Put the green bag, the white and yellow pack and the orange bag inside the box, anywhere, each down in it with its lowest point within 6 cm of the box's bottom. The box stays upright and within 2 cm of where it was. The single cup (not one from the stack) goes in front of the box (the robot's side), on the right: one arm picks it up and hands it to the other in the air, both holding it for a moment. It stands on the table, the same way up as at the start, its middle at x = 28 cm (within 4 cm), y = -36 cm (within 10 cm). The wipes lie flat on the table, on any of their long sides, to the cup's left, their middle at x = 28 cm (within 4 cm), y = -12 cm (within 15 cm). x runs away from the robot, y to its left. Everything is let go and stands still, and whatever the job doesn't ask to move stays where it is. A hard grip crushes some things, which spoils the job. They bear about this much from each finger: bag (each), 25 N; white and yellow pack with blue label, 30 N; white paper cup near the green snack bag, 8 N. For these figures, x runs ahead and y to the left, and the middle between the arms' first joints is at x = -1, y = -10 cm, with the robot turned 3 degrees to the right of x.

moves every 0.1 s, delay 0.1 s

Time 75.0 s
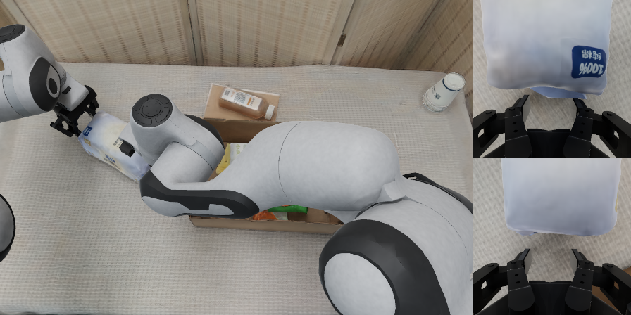C565 R456706333489599504550502587050e545589266 L397708368508599493448498414050e410591268

R490510511503503501500 L499502503
R485509513502503501500 L504501499
R480509516502503501500 L508501496
R476509518502503501500 L513501493
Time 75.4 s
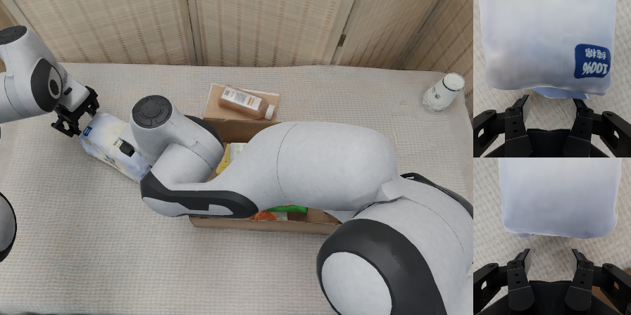C565 R455706334489599505550501587050e545590266 L397709369508599493448499414050e410591268

R475510519502503500500 L517500491
R474508518 L521498489
R473506518 L524495487
R475504517 L522494487
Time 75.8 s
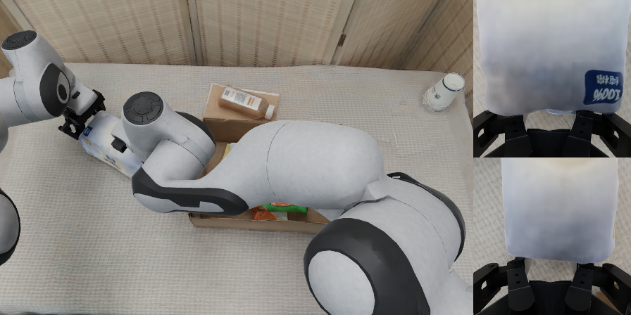C565 R449705337488599506550500587050e542593267 L402711367508600494448499415050e411590268

R475504517 L521494486
R476504516501503502500 L520494486
R476505514501502503500 L520494486
R476491513501502503500 L520479487
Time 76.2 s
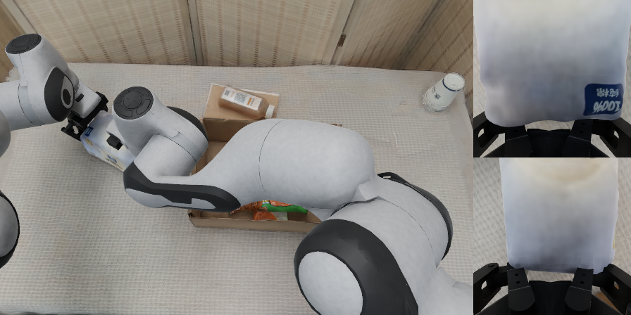C565 R449705338491599506550499587050e540594267 L402711367507600496448500414050e412589267

R476476512501502504500 L520464487
R476462511501502504500 L520449487
R477451509501502504500 L521440485
R479460507501501504500 L522452482497500498500
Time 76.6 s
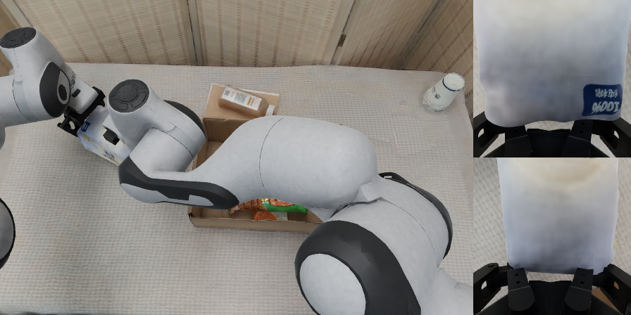C565 R448700339492599506551499586050e540593267 L401704369505600498448501414050e413586266

R480474506501501504500 L524467480496500498500
R481489505500500504500 L525484479496499497500
R481498504500500504500 L525494479495499497500
R481501505500500505500e491508503 L525497479495499497500
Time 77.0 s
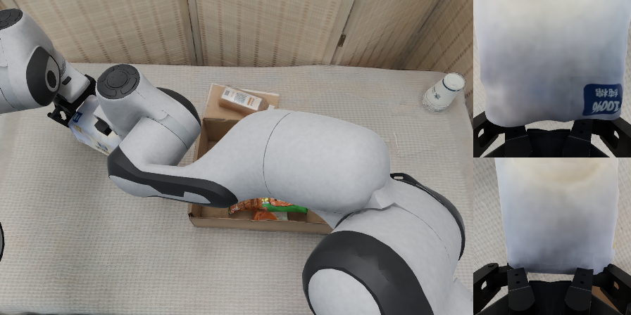C565 R448691339493599507551498586050e540589265 L401695369504600499448501414050e414582262

R480501505500501505500 L525496481496500497500
R480500506500501505500 L525495482496500497500
R479500507501501505500 L524494483496500497500
R479499507501500505500 L524494483496500497500
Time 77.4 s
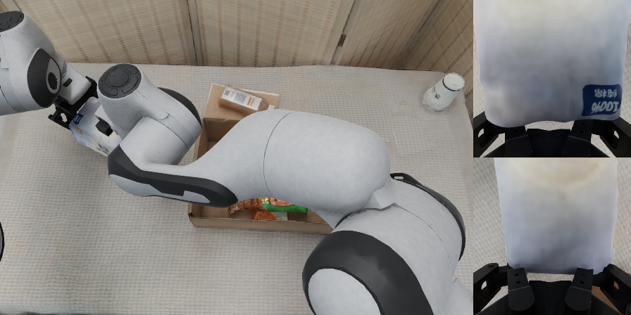C565 R449692339492600506551499586050e540589265 L401696368505600498449501414050e414581262

R479499507501500505500 L524494483496500497500
R483487503501500505500 L528481478496499497500
R487474498502499505500 L531468473496498497500
R494455491502498505500 L537448463496497497500
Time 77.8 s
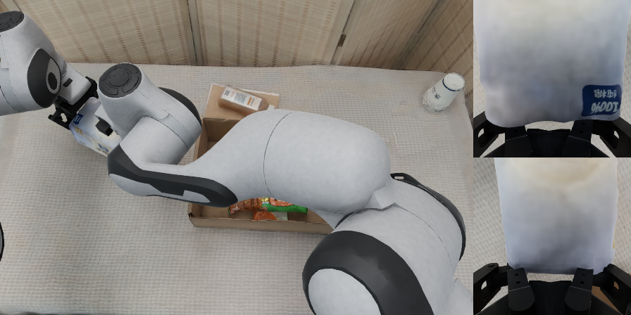C565 R449691339492600505551499586050e541587264 L401695368504600498449501414050e414580262

R500438483501496504500 L542431454496496497500
R509431474501495504500 L550425443496495496500
R516431467502494503500 L556425434497494496500
R523442458502492503500 L562437424497492495500
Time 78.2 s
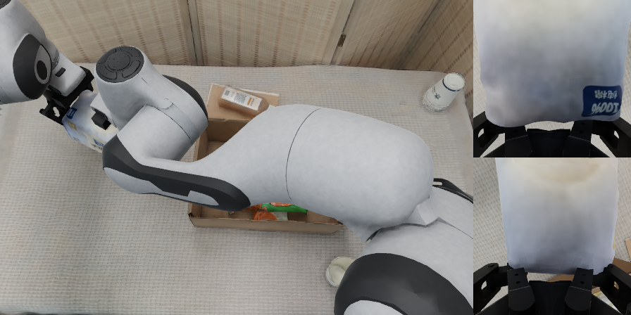C565 R453676335491599505548500588050e546578257 L404679362503600498452500412050e417572253

R527453452502491503500 L566449417497491495500
R530468448501491503500 L568466412497490495500
R531479448502490503500 L569477411497490495500
R523489456502492504500e495463431 L563486421498491496500
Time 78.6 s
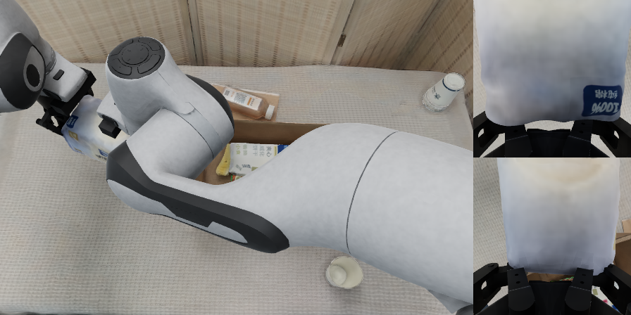C565 R467660319491600502540502592050e553563239 L416665343504600496460498408050e424559235

R516495464503493504500e483470434 L556490433499492496500
R508497472504494504500 L551493444501493496500
R502497479505495504500 L548494451501494496500
R496496487506496503500 L542494464502495496500
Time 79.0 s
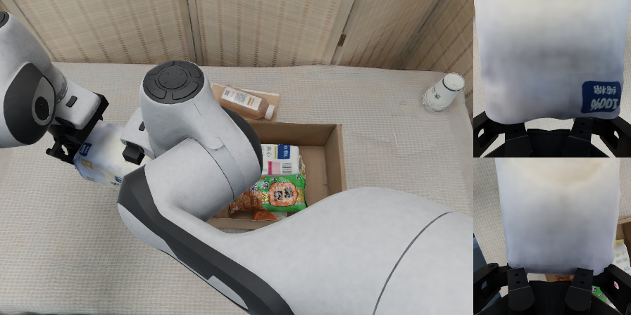C565 R475660309490599500534504594050e552555224 L423664329504600494465496406050e427554223

R498496485506496504500e530498495 L545494461502495496500
R500493479504495506500 L549494456502494496500
R506489471503493509500 L556493445502492497500
R508483463502493512500 L560492436502492497500
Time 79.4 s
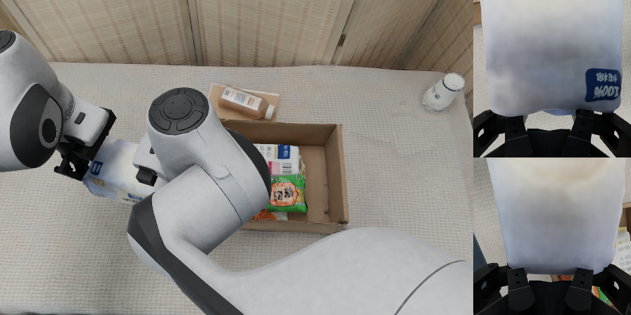C565 R485665303499600502528499596050e556553217 L429664319505600494471496404050e431552213

R511479455502492514500 L565492427503491497500
R514477449501492514500 L568492421503491497500
R515479446502492514500 L569495419503491497500
R514483445502491513500 L568499418503491498500
